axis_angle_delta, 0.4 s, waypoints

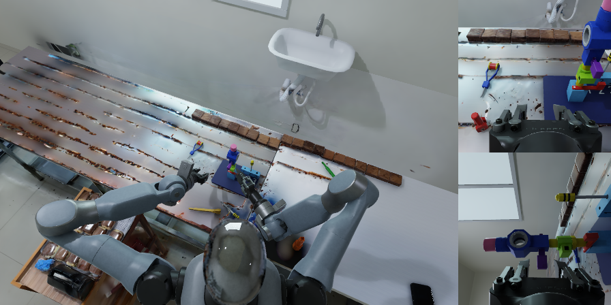R 499 0 157, 82 57 -3, -4 2 -100, 38. L 506 152 131, 66 -26 -71, -36 -93 0, 43. Camera -125 12 1229, 56 2 -83, 7 -100 2

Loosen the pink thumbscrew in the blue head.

right position: -0.3 -3.1 4.9; rotation: 0.53 0.76 -0.38 25.8; gripper: 4.2
left position: 0.0 0.0 0.0; gripper: 4.4
